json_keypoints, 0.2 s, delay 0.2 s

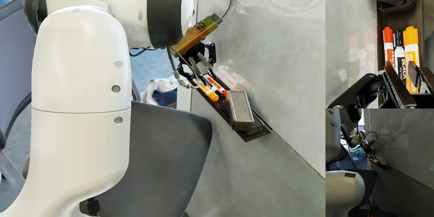R 677 8 152, 7 -55 -84, -65 61 -46, 30. Camera -151 -167 765, 70 27 -66, 36 -93 0
{"arm": {"points": [668.4, 73.1, 252.0, 693.0, -7.7, 163.2, 660.7, 23.1, 140.4]}}

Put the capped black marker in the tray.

{"arm": {"points": [666.4, 81.3, 267.7, 690.9, 0.3, 178.9, 658.4, 31.1, 156.0]}}
